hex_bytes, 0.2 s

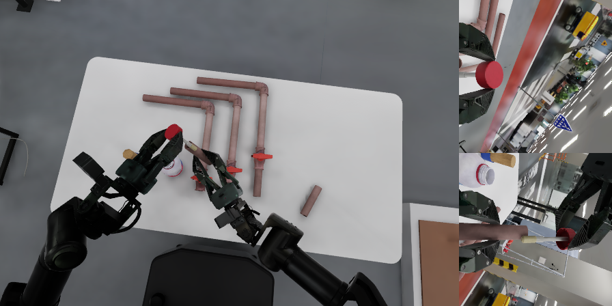R -84 786 162, -56 -3 83, 79 -33 52, 25. L -136 669 192, 57 20 80, 72 -58 -37, 42. Camera 964, 0 98 21, 100 0 0

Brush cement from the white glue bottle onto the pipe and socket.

800806801800800800FFF7F27AD7D0800800800FFF
